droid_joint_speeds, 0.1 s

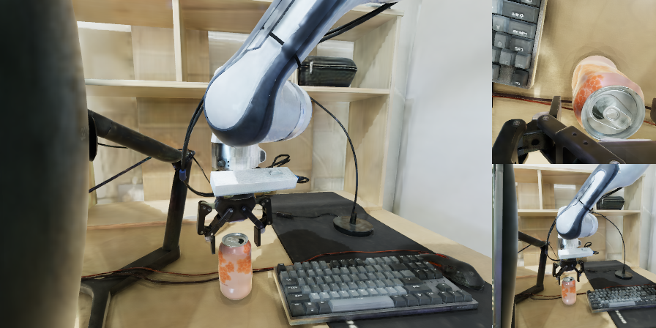R joints 13 32 21 -109 -16 139 33, 531 335 97, 0 0 -100, -15 99 0, 88. Camera 125 382 340, 97 -16 -16, -16 -99 0

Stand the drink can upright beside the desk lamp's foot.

[-0.01, 0.00, 0.00, 0.00, 0.00, 0.00, -0.02, 0.03]
